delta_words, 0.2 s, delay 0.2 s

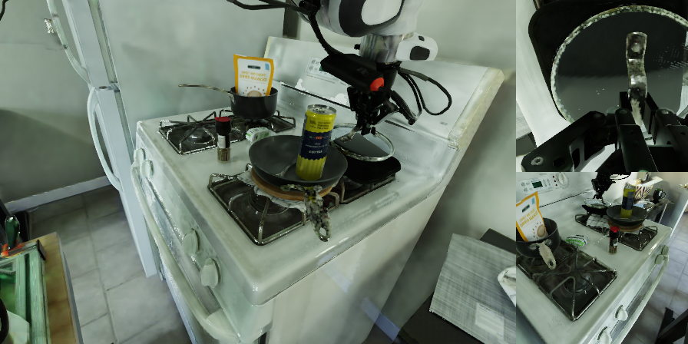R 264 218 572, 13 97 21, -41 -14 90, 16. Camera 341, 2 53 85, 100 -4 0

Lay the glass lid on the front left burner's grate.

R left 91 up 70 away 67 tipnear 7 ccw 10 tipright 4 close 16
